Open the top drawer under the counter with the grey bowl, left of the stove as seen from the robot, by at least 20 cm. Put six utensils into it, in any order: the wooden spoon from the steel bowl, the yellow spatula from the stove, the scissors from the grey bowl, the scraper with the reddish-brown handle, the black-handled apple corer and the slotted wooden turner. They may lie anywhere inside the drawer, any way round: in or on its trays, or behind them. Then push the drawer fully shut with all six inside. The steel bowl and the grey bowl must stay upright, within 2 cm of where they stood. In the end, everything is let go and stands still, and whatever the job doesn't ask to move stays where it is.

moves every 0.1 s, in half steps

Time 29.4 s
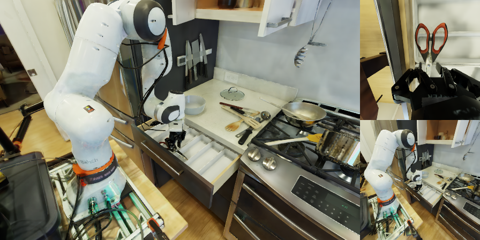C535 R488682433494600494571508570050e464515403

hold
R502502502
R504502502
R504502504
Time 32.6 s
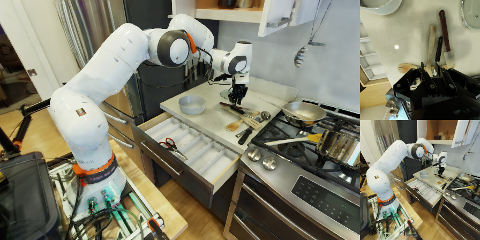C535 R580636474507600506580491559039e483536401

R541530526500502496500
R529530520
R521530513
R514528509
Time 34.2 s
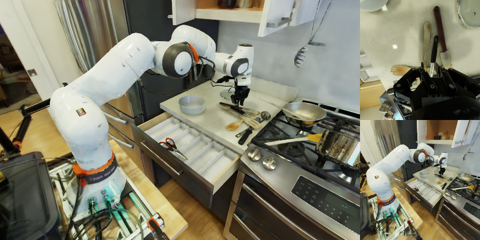C535 R584639477509599506581489558039e486545403

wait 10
R498522498500502502495
R498542500498506504495
R500560500498506504500
R504568504498504504500
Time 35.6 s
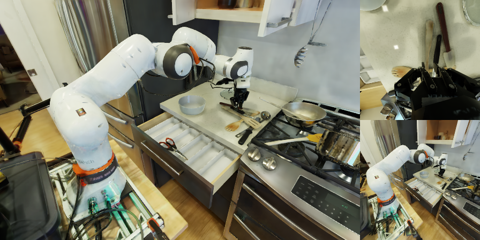C535 R583643477507600505582491557034e486546404

R510562509
R515550511
R517540513
R517530511
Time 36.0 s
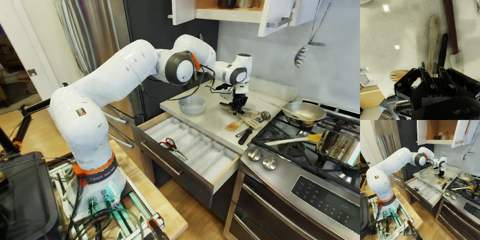C535 R583652476506600503582493556034e487552405

R517526511
R518522509
R516522509
R514524507
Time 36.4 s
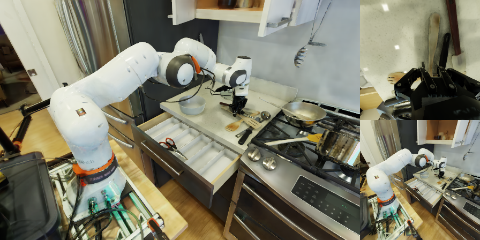C535 R583655476506600503582493556034e487554405

R514522507
R514516507
R514510507
R514506507
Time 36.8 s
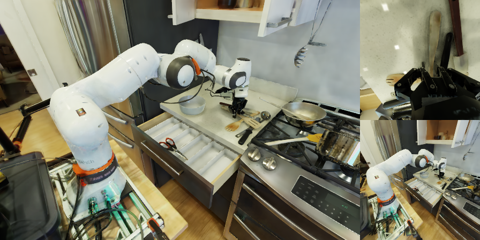C535 R583657476506600503582493556034e487556405

R514504507
R512502507502502498465
R508502506502502500465
R504504504500502500469
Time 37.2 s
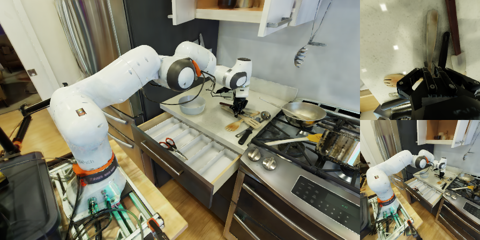C535 R585656477507600504583492556021e488557405

R500504502500500500479
R496504500500500502479
R494504498498500502479
R494504496
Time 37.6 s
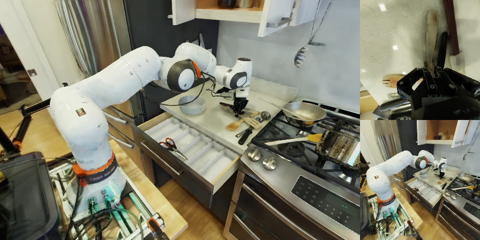C535 R585656478508600505583491555020e488559405

R494504496
R494504496
R494504496
R494504496
R494504496
R494504498
R494504498
R494504498
R494504498
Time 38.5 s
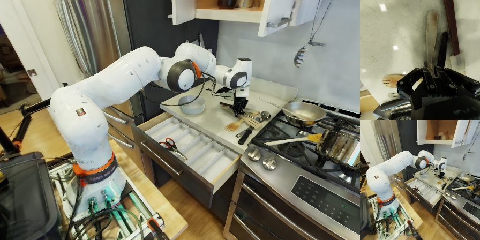C535 R585656478507600504583491555020e488559405

R494504498
R496504498
R494504498
R496504498
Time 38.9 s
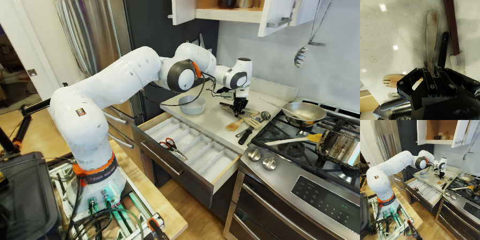C535 R585656478507600504583491555020e488559405

R492478494
R488454491
R467428474502496500490
R464424470
R441398451504494496490
R412404423504490496490
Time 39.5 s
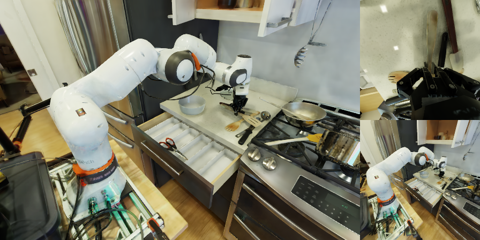C535 R583652476507600505583491555020e487551404

R383416396504488494490
R349446366502486498490
R309496334498486506490
R282538312494486508490
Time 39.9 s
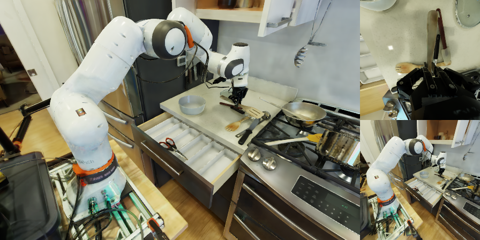C535 R578635470515598512580480557020e479526398

R268558301494486508490
R258560301496486508490
R254554303498486508490
R251552315498486506490
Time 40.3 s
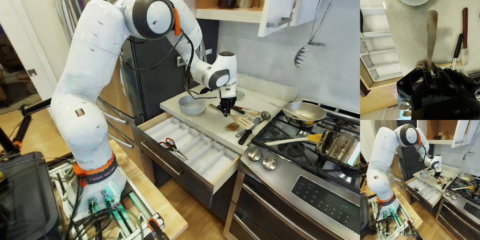C535 R557641452514598513577481560020e471511390

R261548331500486504490
R301554369504484496490
R349554408511484491490
R405572441511484489490
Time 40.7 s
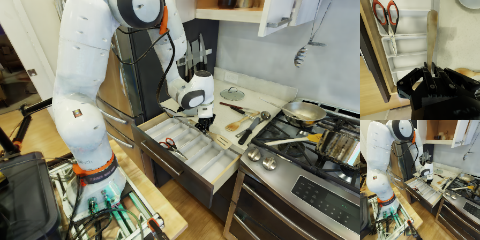C535 R528656435510598514574483565020e467505384

R446592461511486487490
R483598477509490488490
R503600490507492488490
R514584499505492490490
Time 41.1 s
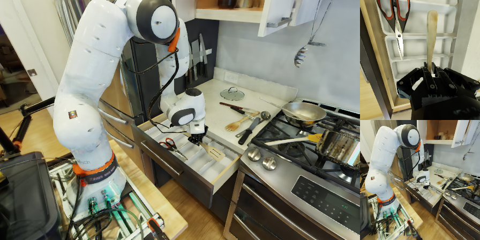C535 R521672430512598517572480566020e476513386

R520566507505492490490
R523544511505494490490
R525528511505494490490
R524516509505494490490
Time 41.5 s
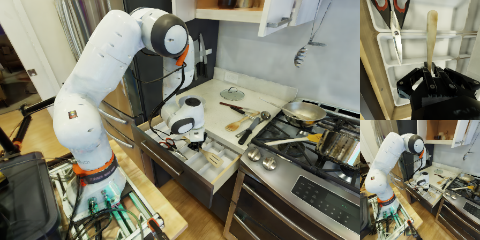C535 R521682431512598517572480566020e482522389

R522508507505494490490
R520496505503492490490
R520488503502492492490
R520482503502492492490
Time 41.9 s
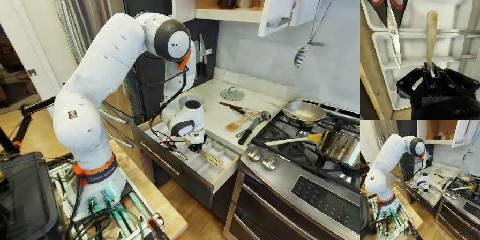C535 R522684431512598517572479566020e484524390

R518482503502492492490
R516482501502492492490
R514482501502492492490
R514482499502494492490
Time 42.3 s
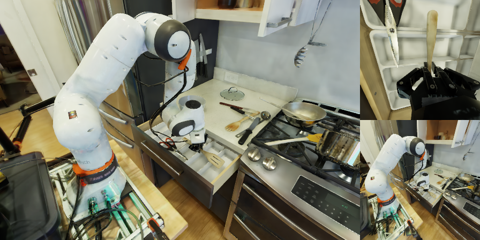C535 R523684432514597518570477567020e484524390

R508486498502496494490
R504488496
R498490496
R494492496
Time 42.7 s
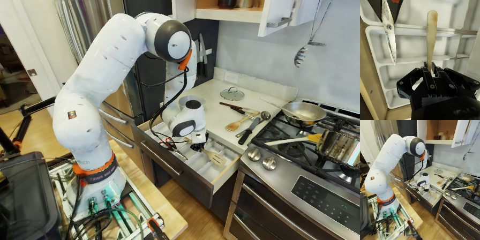C535 R525683432516597519569475568020e484524389

R492494496
R492494498
R494494498
R496494500
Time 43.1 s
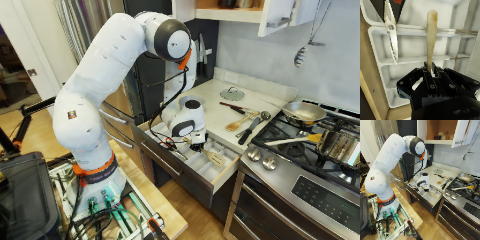C535 R524683431516597519569475568020e484524389

R498496502
hold
hold
hold
hold
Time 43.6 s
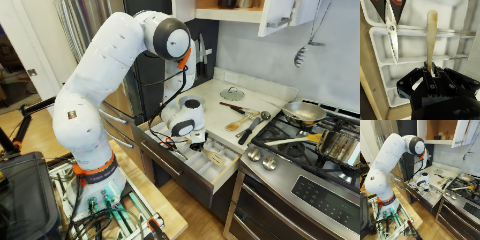C535 R524682431516597519569475568020e484523389

R500502500500502502515
R500502500500502502515
R500502500500502502515
R500502500500502502508
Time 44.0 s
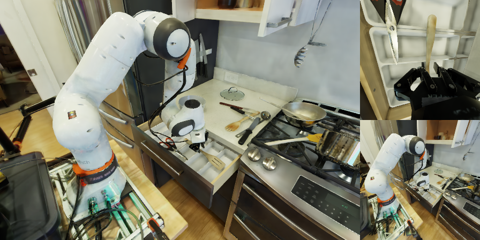C535 R524682431516597519569475568036e484523389

hold
hold
hold
hold
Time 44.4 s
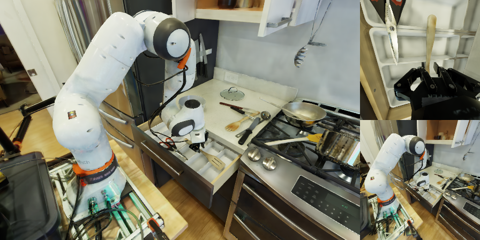C535 R524682431516597519569475568035e484523389

hold
hold
hold
R498476500
R492450498
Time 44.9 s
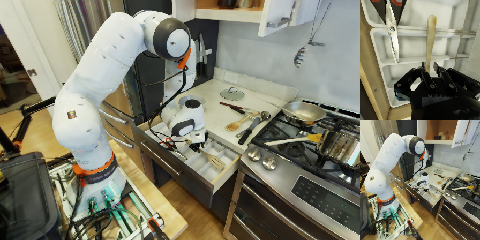C535 R524681431515597519569476568035e483522388

R486404499500498498500
R478366495498496498500
R483342509498494496500
R493332524498492494500
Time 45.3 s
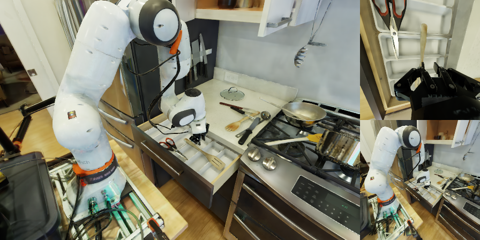C535 R525666434516597520568475569035e475511385

R515352555498490492500
R534378578498490492500
R555420599498492492500
R576452616498492492500
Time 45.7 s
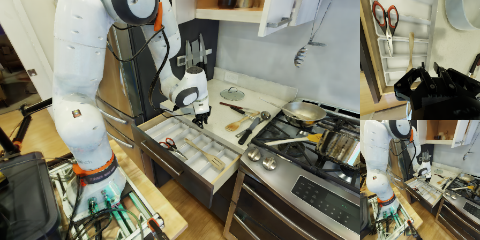C535 R528648443518596521564473572035e463501382

R591478627498492492500
R603494634498492492500e528562582
R609508638498492492500e537576588
R611514642498492492500
